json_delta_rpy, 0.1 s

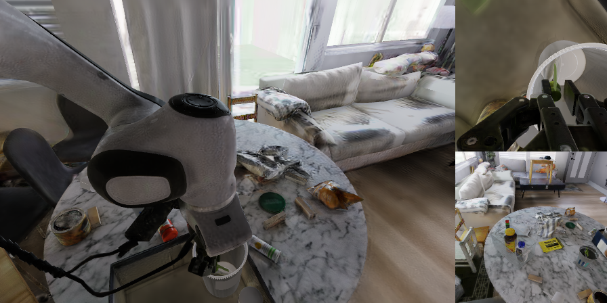R 409 -356 131, 0 0 -100, 96 27 0, 21. Camera 232 -521 576, 66 48 -58, 59 -81 0

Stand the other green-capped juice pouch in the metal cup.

{}
